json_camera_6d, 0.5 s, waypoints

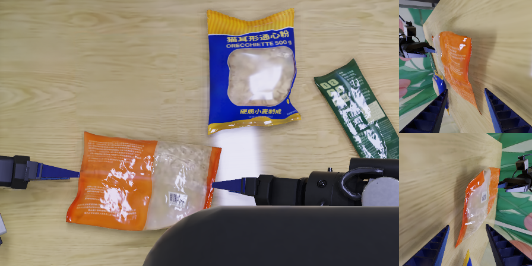R 47 101 822, -86 5 51, -51 -22 -83, 63. L -238 80 825, 85 17 49, -52 14 85, 63. Camera 870, 0 -20 -98
{"right": {"position": [0.047, 0.101, 0.822], "rotation": [-0.069, 0.975, -0.209, -0.510, -0.215, -0.833], "gripper": 0.063}, "left": {"position": [-0.238, 0.080, 0.825], "rotation": [-0.073, 0.977, -0.201, -0.516, 0.136, 0.846], "gripper": 0.063}}

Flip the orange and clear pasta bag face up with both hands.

{"right": {"position": [0.015, 0.102, 0.828], "rotation": [-0.076, 0.976, -0.203, -0.513, -0.213, -0.832], "gripper": 0.022}, "left": {"position": [-0.207, 0.082, 0.832], "rotation": [-0.074, 0.977, -0.200, -0.514, 0.134, 0.847], "gripper": 0.023}}
